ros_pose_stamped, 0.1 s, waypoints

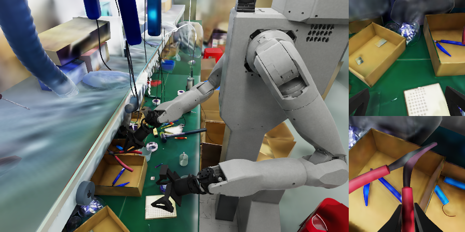R 570 184 131, 64 38 -67, 53 -85 2, 14. L 360 427 174, 87 1 -50, 1 -100 0, 89. Camera 228 883 840, 12 -82 -56, -99 -15 0
right_pose: {position: {x: 0.5699, y: 0.1837, z: 0.1305}, orientation: {x: -0.877, y: -0.256, z: -0.394, w: 0.101}}
right_gripper: {position: 0.0144}
left_pose: {position: {x: 0.3604, y: 0.4274, z: 0.1735}, orientation: {x: -0.866, y: -0.004, z: -0.499, w: 0.003}}
left_gripper: {position: 0.0891}

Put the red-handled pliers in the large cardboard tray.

right_pose: {position: {x: 0.5967, y: 0.2078, z: 0.1005}, orientation: {x: -0.883, y: -0.279, z: -0.361, w: 0.110}}
right_gripper: {position: 0.0000}
left_pose: {position: {x: 0.3599, y: 0.4267, z: 0.1728}, orientation: {x: -0.863, y: -0.005, z: -0.505, w: 0.004}}
